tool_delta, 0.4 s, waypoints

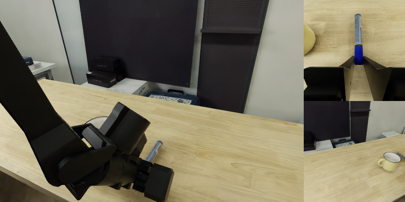R -47 361 311, 27 77 58, 90 0 -43, 14. Camera 387, -2 48 88, 100 5 0

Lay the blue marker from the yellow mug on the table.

R497500503500499500486
